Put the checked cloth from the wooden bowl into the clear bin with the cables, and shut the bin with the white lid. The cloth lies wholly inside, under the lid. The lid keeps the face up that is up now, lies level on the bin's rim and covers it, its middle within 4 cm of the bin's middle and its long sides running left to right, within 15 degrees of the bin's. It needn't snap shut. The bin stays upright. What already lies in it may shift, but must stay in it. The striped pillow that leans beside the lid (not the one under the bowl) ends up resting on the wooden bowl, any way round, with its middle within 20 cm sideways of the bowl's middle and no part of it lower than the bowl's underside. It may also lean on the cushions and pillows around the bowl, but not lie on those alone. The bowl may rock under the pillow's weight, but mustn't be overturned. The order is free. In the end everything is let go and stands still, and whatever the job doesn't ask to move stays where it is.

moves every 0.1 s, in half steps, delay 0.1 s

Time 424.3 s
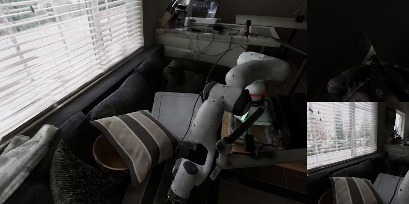C537 R513753334467589467423455454000e584623419

R493442498502500499507
R493422498501500502529
R493404498501500502521
R494386494499498503540
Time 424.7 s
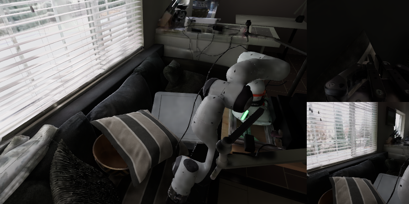C537 R514749335468589469423456454015e584617419

R496374489497498503540
R499400485497498503532
R499428485497496503522
R499454484497496503514
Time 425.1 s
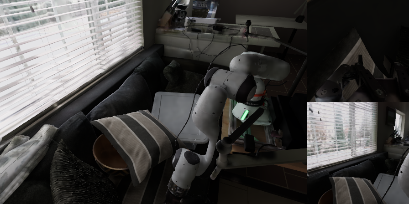C537 R513737337468590469422457455051e583605418

R497472480497496503500
R492476475495496504500
R489476472496496506500
R489474472493498504500
